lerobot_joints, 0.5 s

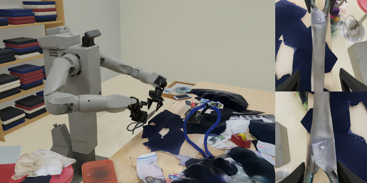R joints -65 -61 77 101 -36 -33 51, 579 -182 109, 10 56 -82, 98 -18 0, 47. L joints 59 33 -62 -87 18 32 69, 605 -35 144, -11 -66 -75, -99 17 0, 58. Torso joints -345. Base. Camera 1089 -1626 881, -33 88 -34, 94 35 0
{"right_j1.pos": -64.7, "right_j2.pos": -61.5, "right_j3.pos": 76.9, "right_j4.pos": 100.7, "right_j5.pos": -35.8, "right_j6.pos": -33.2, "right_j7.pos": 51.1, "right_grip.pos": 52, "left_j1.pos": 58.5, "left_j2.pos": 33.0, "left_j3.pos": -62.4, "left_j4.pos": -87.4, "left_j5.pos": 18.1, "left_j6.pos": 31.5, "left_j7.pos": 69.0, "left_grip.pos": 65, "t1.pos": -345.0, "forward.pos": 0.0, "left.pos": 0.0, "turn_left.pos": 0.0}

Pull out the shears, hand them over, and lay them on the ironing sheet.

{"right_j1.pos": -64.7, "right_j2.pos": -61.5, "right_j3.pos": 76.9, "right_j4.pos": 100.7, "right_j5.pos": -35.8, "right_j6.pos": -33.2, "right_j7.pos": 51.1, "right_grip.pos": 23, "left_j1.pos": 57.1, "left_j2.pos": 30.8, "left_j3.pos": -63.5, "left_j4.pos": -86.4, "left_j5.pos": 17.3, "left_j6.pos": 31.1, "left_j7.pos": 67.0, "left_grip.pos": 62, "t1.pos": -345.0, "forward.pos": 0.0, "left.pos": 0.0, "turn_left.pos": 0.0}
